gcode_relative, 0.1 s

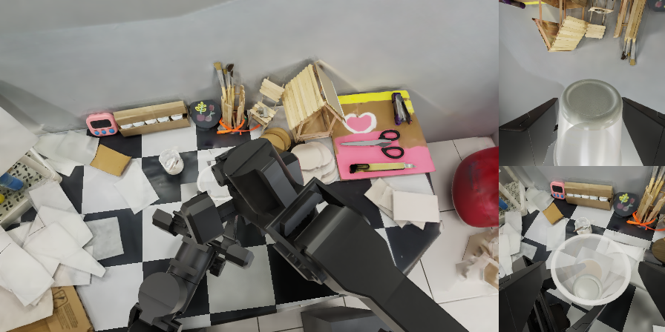R 319 20 256, 56 44 -71, 42 -88 -21, 84. L 311 34 181, 85 -53 0, 53 84 -9, 54. Camera 149 4 750, 37 -5 -93, -13 -99 0

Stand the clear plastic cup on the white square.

T1 G91 G1 X1.7 Y1.1 Z-2.6 A0.0 B0.0 C0.0 S86.0
T2 G91 G1 X0.0 Y0.0 Z0.0 A0.0 B0.0 C0.0 S54.1
